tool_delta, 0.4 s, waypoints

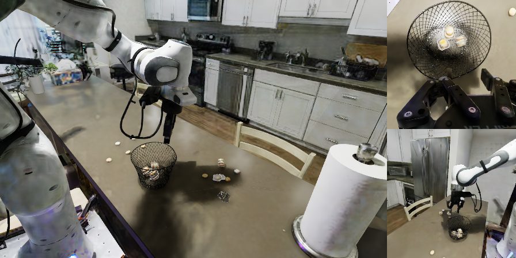R -82 415 708, -14 99 4, 5 -3 100, 56. Camera 590, 2 47 88, 100 -4 0

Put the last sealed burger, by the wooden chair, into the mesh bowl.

R333545529503490505501
